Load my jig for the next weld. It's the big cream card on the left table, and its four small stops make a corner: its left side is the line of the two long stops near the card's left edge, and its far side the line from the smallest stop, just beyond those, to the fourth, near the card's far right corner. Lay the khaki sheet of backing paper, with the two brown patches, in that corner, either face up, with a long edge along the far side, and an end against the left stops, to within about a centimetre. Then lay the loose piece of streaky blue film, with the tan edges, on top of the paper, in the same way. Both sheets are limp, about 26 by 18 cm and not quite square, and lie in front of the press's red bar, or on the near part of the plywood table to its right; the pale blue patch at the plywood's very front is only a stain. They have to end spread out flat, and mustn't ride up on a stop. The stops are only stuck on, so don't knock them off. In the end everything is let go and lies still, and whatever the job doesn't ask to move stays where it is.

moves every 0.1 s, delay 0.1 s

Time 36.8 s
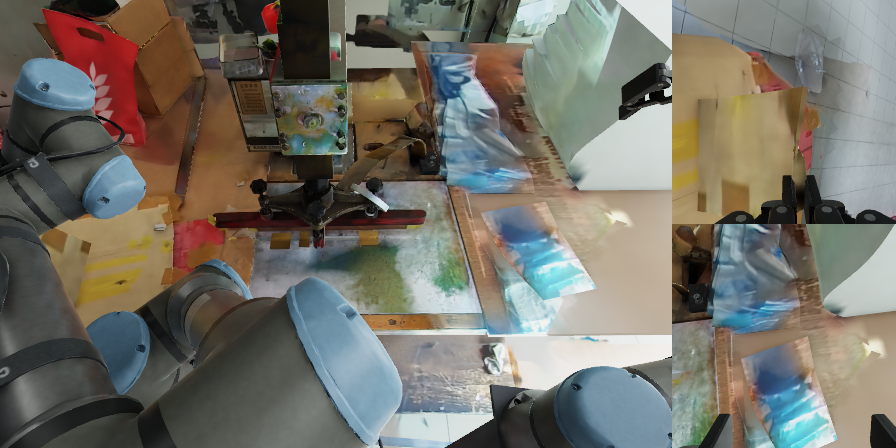C553 R618583364508589545599498486088 L364618341436576487425435485009

L528508506502500491492
L529510506503500489492
L530512507502500488492
L533519507503500486492
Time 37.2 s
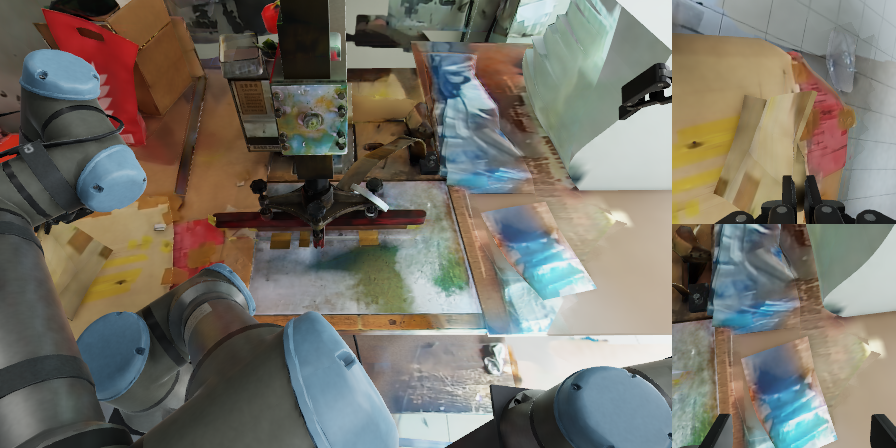C553 R618583364508589545599498486088 L375622343448584489417446484009

L536525508503500486492
L539533508504500484492
L542538508503500484492
L543541508503500484492
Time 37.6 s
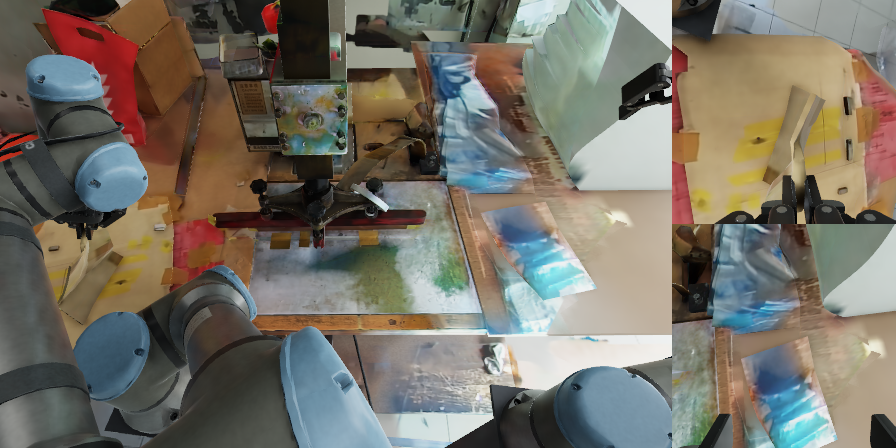C553 R618583364508589545599498486088 L388633346465593493408464482009

L543541508503500484492
L543541508503500485492
L544540508503500486492
L544539509503500488492
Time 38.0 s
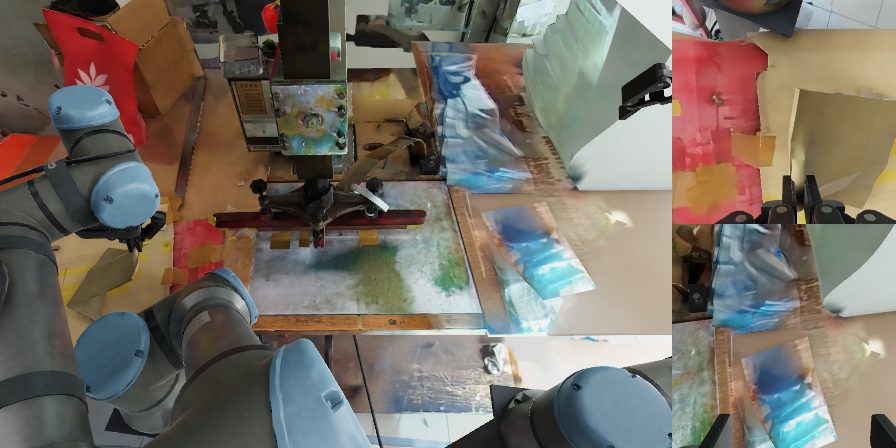C553 R618583364508589545599498486088 L404648349483598496403483481009

L544537509502500489492
L545537509502500491492
L545537509501500493492
L542536508501500495492
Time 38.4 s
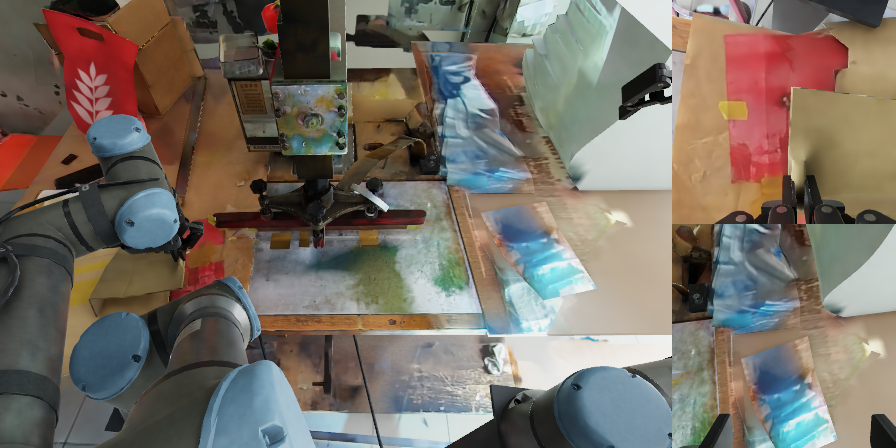C553 R618583364508589545599498486088 L420661352495600499402495480009

L538534507501500496492
L532531506501500497492
L527530505500500497492
L521526504
